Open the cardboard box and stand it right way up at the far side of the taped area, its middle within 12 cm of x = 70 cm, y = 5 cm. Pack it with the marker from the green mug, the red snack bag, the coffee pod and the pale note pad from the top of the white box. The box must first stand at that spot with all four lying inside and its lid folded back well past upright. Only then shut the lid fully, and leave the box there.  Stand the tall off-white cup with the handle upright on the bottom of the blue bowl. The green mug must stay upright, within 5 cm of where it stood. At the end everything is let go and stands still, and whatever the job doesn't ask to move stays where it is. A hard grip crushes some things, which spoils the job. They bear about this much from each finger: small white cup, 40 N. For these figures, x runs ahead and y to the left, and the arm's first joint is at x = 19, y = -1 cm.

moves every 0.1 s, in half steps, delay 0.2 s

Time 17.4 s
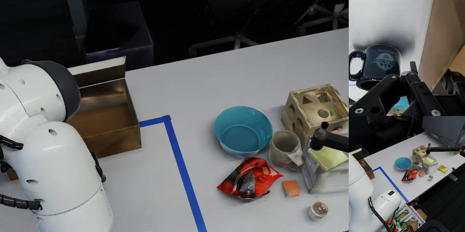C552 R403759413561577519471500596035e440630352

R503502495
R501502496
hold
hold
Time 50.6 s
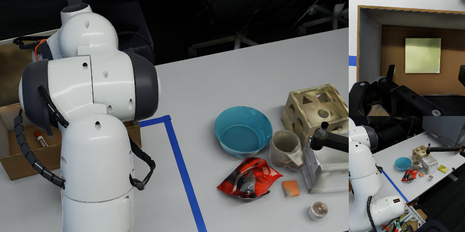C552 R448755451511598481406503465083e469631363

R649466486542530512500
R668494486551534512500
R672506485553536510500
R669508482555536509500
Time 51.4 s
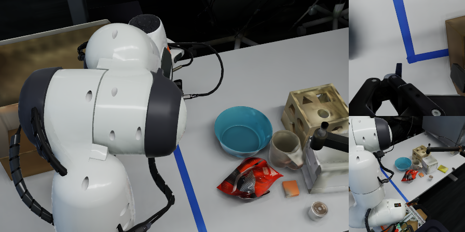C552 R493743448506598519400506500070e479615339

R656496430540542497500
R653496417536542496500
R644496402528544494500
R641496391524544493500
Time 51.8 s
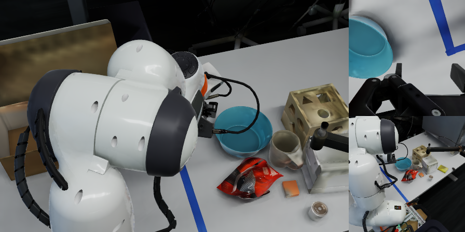C552 R517744440511592537403502523070e483613334

R630496383518544492500
R622496375516546492500
R615496371514546493500
R611494370512548493500
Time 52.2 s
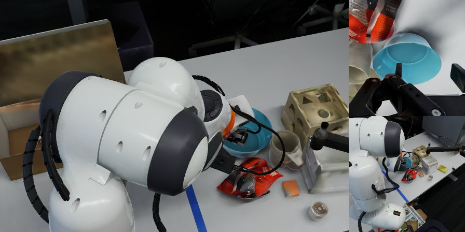C552 R538746422523588542411501545070e486612330

R614494366512548493500
R618494365510548492500
R626506374510546492500
R635516382508542494500
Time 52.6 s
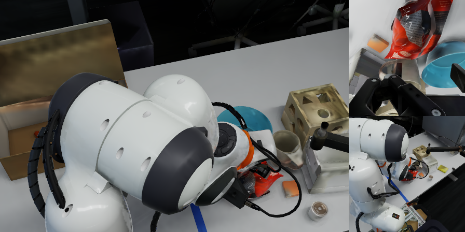C552 R553748401534586539424501565070e488611326

R644540411505534497500
R655566436502526499500
R665590469500516502500
R675608492497510503500
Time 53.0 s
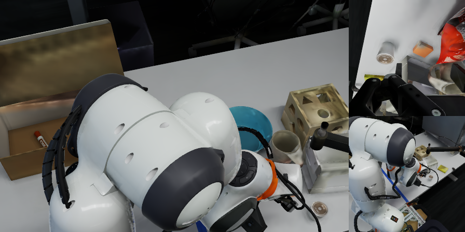C552 R570750383542585532439500579070e495613324

R636590507500506502500
R593566514
R553538519
R532516520
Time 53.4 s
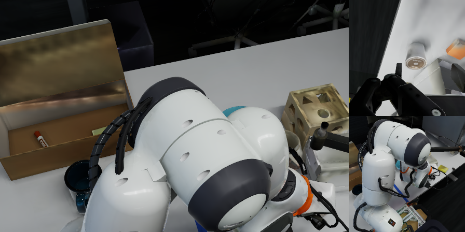C552 R589761378542587528444500583070e510620328

R525504516
R522502511
R519504507
R514506503
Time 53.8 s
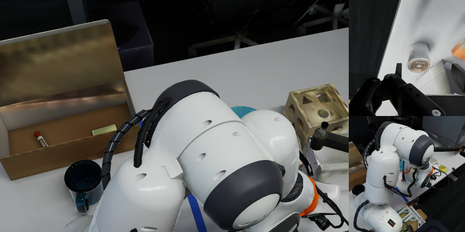C552 R592764380541587528444500583070e515623330

R508506502
R504502501
hold
hold
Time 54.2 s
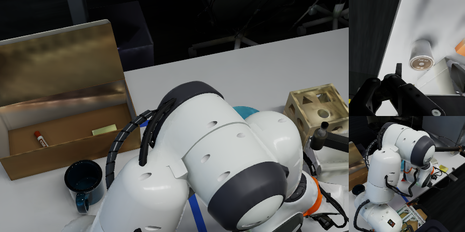C552 R594765380542586528444500583070e516624331

hold
hold
hold
hold
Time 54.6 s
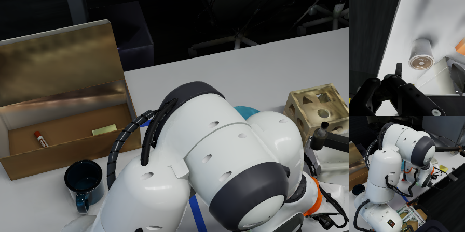C552 R594765380542586529444500583070e517625331

R509524504
R520550509
R531570516
R542584522
R542576522
R540566522
R529542515
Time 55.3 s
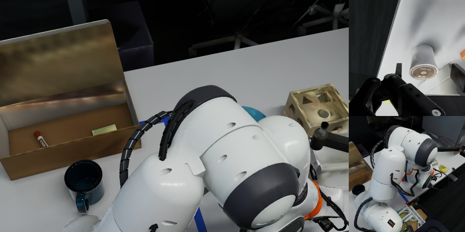C552 R597773382541586529444499583070e522630334

R520522511
R513508507
R509502504
R507502504498502500460
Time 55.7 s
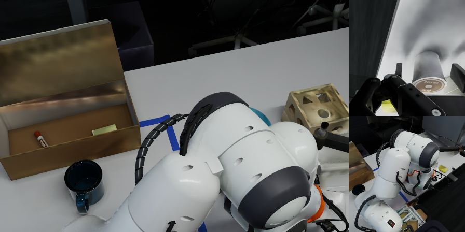C552 R600779384541586529444499583070e527637337

R506504501498502500460
R504504501498502500460
R504504499498502500460
R502504499498502500460
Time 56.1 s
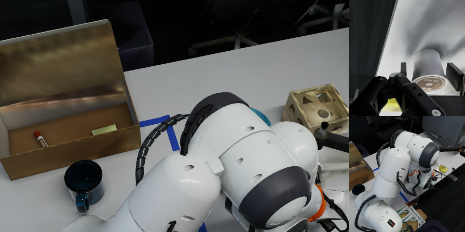C552 R601779384542586530444499583055e528637337

R503504497498502500460
R503504497496502499461
R501504496498500501461
R500504498498500501461
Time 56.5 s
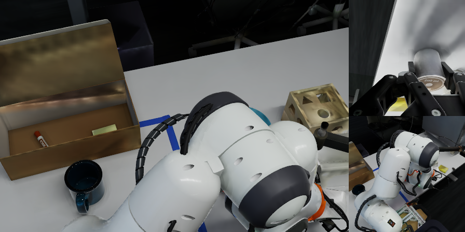C552 R601779385542586529444499583040e527637337

R501504496
R501504496
R499504496
R499504496
R499504496
R499504496
R499504496
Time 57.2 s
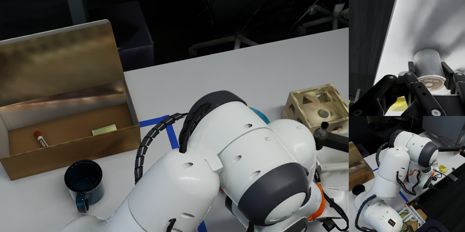C552 R601779385542586529444500583040e527637338

R497504495
R482468488
R468434478
R436400475500498498490
R409368475
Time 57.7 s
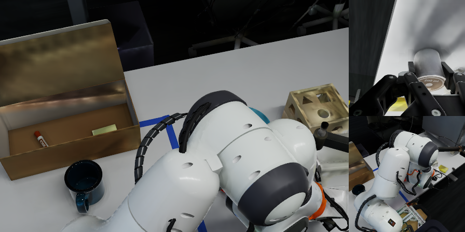C552 R601779385542586528444500583040e526636338

R373354480503496495490
R347350485504496493490
R330362507504488493490
R323374528504482493490
